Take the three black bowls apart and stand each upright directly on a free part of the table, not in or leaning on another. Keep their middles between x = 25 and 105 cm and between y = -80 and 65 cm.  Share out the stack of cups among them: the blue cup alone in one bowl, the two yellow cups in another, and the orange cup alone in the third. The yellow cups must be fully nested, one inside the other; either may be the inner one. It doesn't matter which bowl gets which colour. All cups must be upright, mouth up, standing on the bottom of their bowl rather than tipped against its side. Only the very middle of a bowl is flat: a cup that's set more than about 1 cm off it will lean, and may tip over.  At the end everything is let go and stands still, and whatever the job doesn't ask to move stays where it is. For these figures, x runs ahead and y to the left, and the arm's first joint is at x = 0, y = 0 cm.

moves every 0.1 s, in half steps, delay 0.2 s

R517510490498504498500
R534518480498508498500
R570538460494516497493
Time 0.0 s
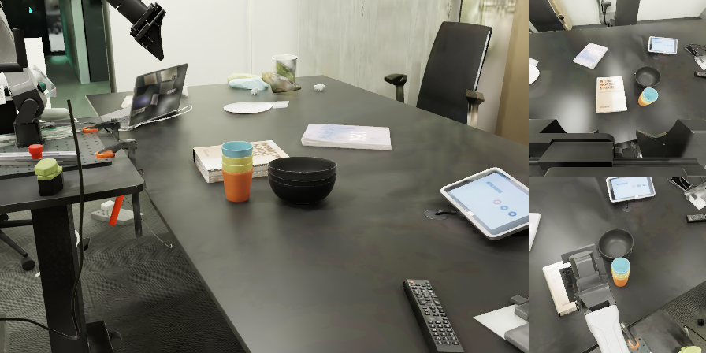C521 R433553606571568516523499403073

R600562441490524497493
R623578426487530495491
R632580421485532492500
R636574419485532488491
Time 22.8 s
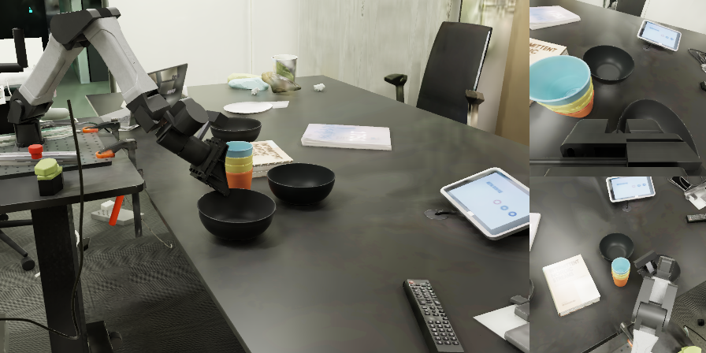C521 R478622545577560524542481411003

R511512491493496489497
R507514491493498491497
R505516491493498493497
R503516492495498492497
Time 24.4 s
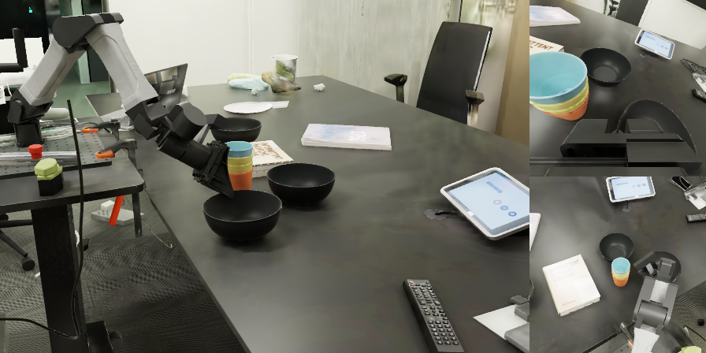C521 R480623543580555523542474413005

hold
hold
hold
hold
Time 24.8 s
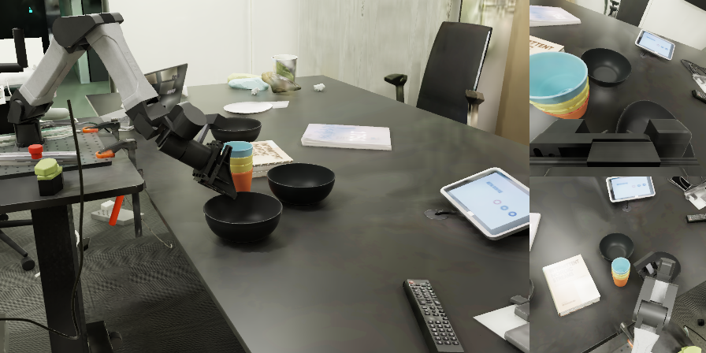C521 R480623543581555523543474413035

R497472506
R493444511
R493396511
R499350508
R503326508500502496500
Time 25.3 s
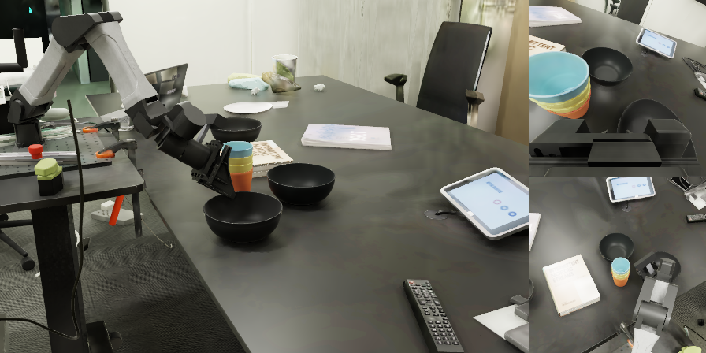C521 R479622544579556524543476413034

R503326510504504498500
R499376528523512504500
R491426547542520512500
R487480568556524516500
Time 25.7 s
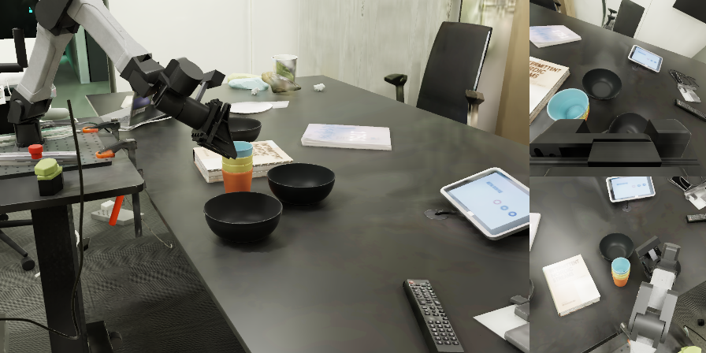C521 R481596543583552522541473413034

R491504585564524519500
R498514593556520512500
R502520592545518507500
R503512568528512503500
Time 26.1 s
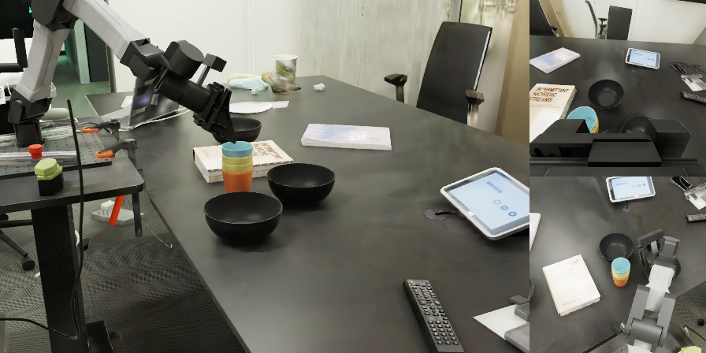C521 R481591550582551524531496405034

R509496541514510498500
R514484515505508493500
R511486505499508494500
R506490503500506496500
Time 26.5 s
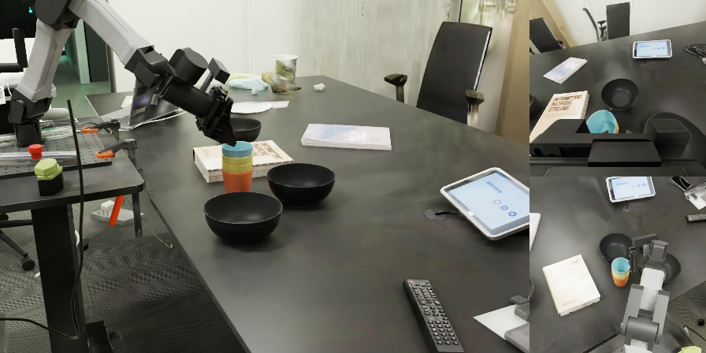C521 R481594560581550529526513404034

R502492504
R501494506
R501494506
R500494504
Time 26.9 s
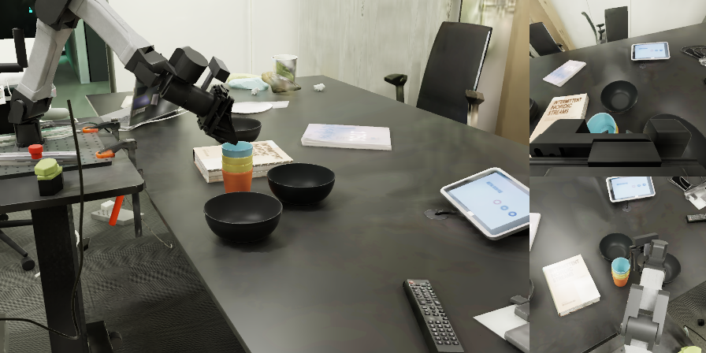C521 R482594560582550528525513404034

R502492504
R504486504
R504484502
R502486500
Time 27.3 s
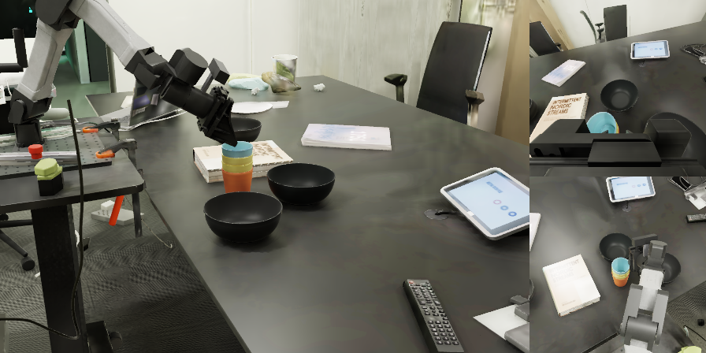C521 R482595561582550527524513404034

R500492498
hold
R498506500
R498506500
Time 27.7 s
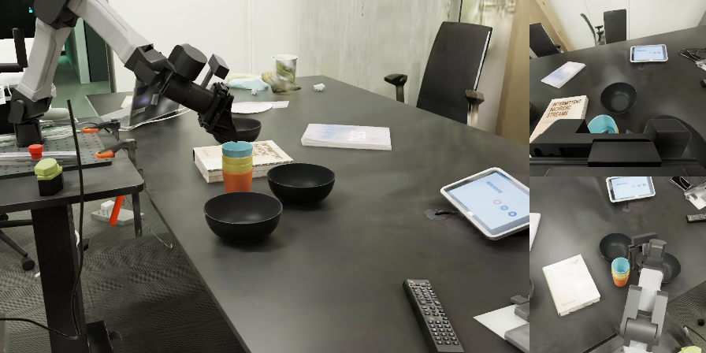C521 R482592561583549526524511404034

R498506500
R498504498
R498504500
R498504500
R498504500
hold
R500504500
R507528505
R517550512
R526562515
R528574519
R524562513
R521538506
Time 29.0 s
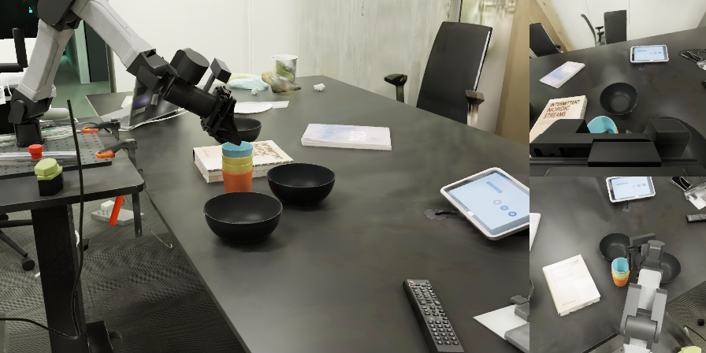C521 R484598563583549527525512404034

R520516500
R520506498
R516508498
R514510500
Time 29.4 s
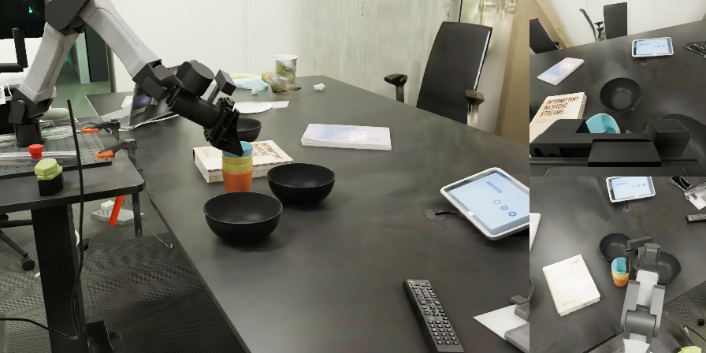C521 R485602564582550527524512404034

R514510500
R512512501
R512510501
R508504501
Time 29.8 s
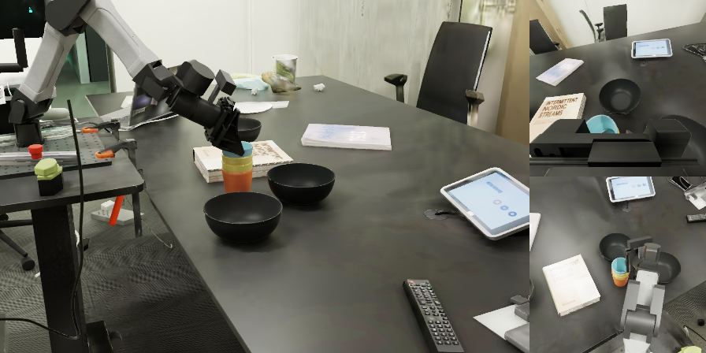C521 R485602563583549527524512404034

R506498499
R504496498
R502496498
hold
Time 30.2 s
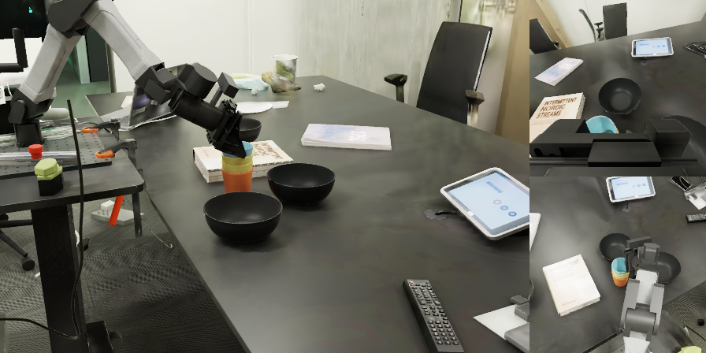C521 R487603564583549527524512404034

hold
hold
R500502500500500500465
R500502500500500500465
R500502500500500500480
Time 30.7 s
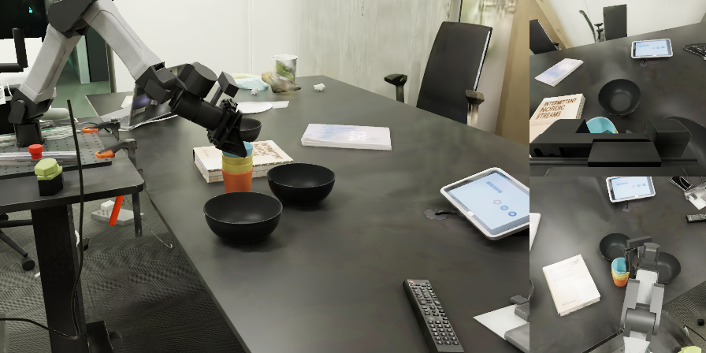C521 R487603564583549527524512404027

hold
hold
hold
R500472500
